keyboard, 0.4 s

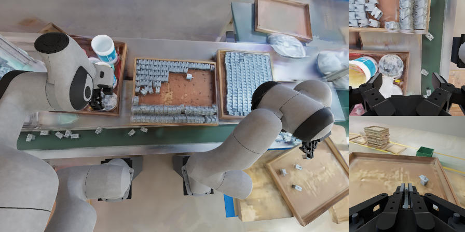R 850 815 3, 38 44 -81, -89 -6 -45, 6. L -238 645 241, 0 100 0, 4 0 -100, 85. Camera 960, 10 96 24, 99 -10 0

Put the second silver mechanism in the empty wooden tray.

R> d53 f15 s15 i3 q1 l1 x6
